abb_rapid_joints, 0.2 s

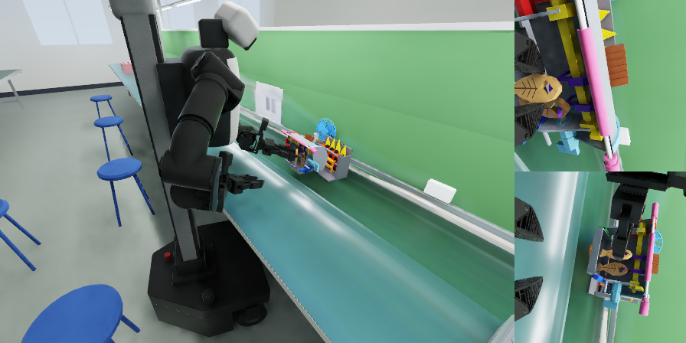R joints 40 -60 50 -117 0 -28 -45, 155 -126 99, 86 41 -29, 45 -89 7, 40. L joints -21 43 -83 -119 36 -4 61, 376 8 127, 92 -30 -27, -31 -95 0, 33. Camera -78 -940 647, 23 83 -51, 96 -27 0
T_ROB_R: MoveAbsJ [40.3,-60.3,50.3,-117.2,0.3,-28.3,-45.2], vmax, fine, tool0;
T_ROB_R: g_MoveTo 40.4;
T_ROB_L: MoveAbsJ [-21.4,43.3,-83.0,-118.7,36.3,-4.4,60.5], vmax, fine, tool0;
T_ROB_L: g_MoveTo 32.7;

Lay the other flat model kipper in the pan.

T_ROB_R: g_MoveTo 40.9;
T_ROB_L: MoveAbsJ [-21.5,43.1,-82.8,-118.3,36.5,-4.8,60.2], vmax, fine, tool0;
T_ROB_L: g_MoveTo 21.6;
